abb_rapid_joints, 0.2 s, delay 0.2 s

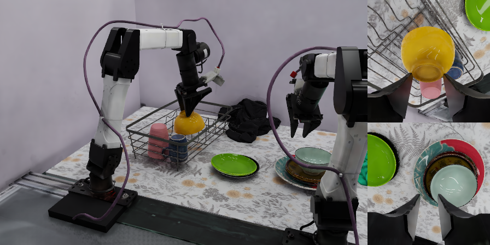R joints 17 81 67 -43 -4 -1, 313 -196 164, 49 22 -84, 36 -93 -3, 32. L joints -21 107 102 -73 6 28, 341 176 173, 16 -17 -97, -75 -66 -1, 54. Camera -684 -224 579, 86 35 -38, 37 -93 0
T_ROB_R: MoveAbsJ [17.3,80.9,66.7,-43.3,-3.9,-1.4], vmax, fine, tool0;
T_ROB_R: g_MoveTo 31.5;
T_ROB_L: MoveAbsJ [-20.9,106.7,101.8,-73.4,5.7,27.8], vmax, fine, tool0;
T_ROB_L: g_MoveTo 53.7;

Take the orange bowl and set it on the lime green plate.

T_ROB_R: MoveAbsJ [9.1,74.4,62.5,-35.4,-32.2,-2.6], vmax, fine, tool0;
T_ROB_R: g_MoveTo 31.6;
T_ROB_L: MoveAbsJ [-15.9,99.5,98.0,-68.8,26.1,31.2], vmax, fine, tool0;
T_ROB_L: g_MoveTo 11.8;
